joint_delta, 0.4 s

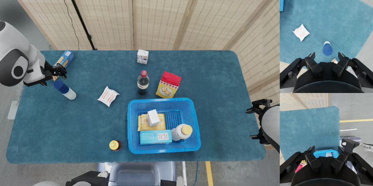R joints -8 -24 -13 -142 -6 119 26, 385 -406 299, 0 0 -100, -100 -3 0, 84. L joints -83 -21 100 -125 26 127 107, 507 434 214, 1 0 -100, -49 87 0, 85. Camera 245 10 848, 36 2 -93, 11 -99 2

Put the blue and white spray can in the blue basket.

R500500500500500500500501 L488492511520499482506501
